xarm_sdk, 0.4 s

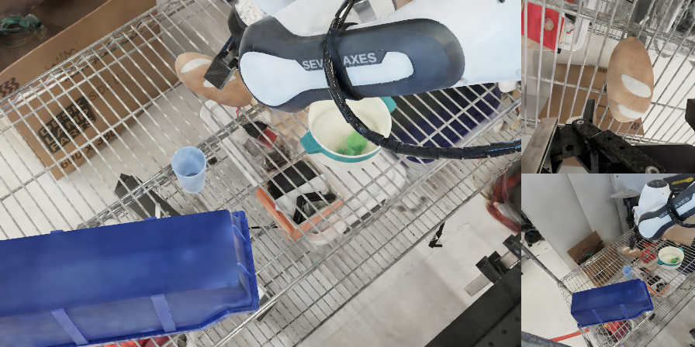R 812 31 105, 32 12 -94, -34 94 0, 85. Camera 340 332 864, 35 -26 -90, -60 -80 0
arm.set_servo_cartesian([811.9, 30.9, 104.7, 179.8, 20.2, -160.4])
arm.set_gripper_position(818)

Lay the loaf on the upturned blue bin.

arm.set_servo_cartesian([835.1, 39.4, 54.6, 179.8, 23.0, -154.6])
